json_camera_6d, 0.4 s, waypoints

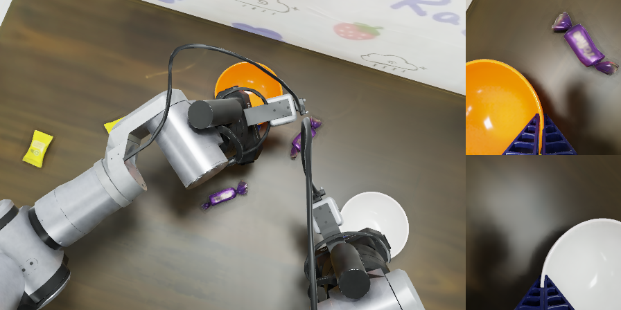R 180 138 947, 4 -21 98, 89 -44 -13, 3. L 43 -55 1009, 43 -12 89, 26 96 0, 5. Camera 1009, 0 -23 -97
{"right": {"position": [0.180, 0.138, 0.947], "rotation": [-0.460, -0.871, -0.171, 0.887, -0.443, -0.128], "gripper": 0.003}, "left": {"position": [0.043, -0.055, 1.009], "rotation": [0.863, -0.234, -0.447, 0.262, 0.965, 0.001], "gripper": 0.005}}

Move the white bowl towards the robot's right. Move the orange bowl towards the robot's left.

{"right": {"position": [0.180, 0.140, 0.950], "rotation": [-0.461, -0.871, -0.168, 0.887, -0.444, -0.128], "gripper": 0.024}, "left": {"position": [0.044, -0.061, 0.985], "rotation": [0.867, -0.230, -0.442, 0.257, 0.966, 0.001], "gripper": 0.000}}
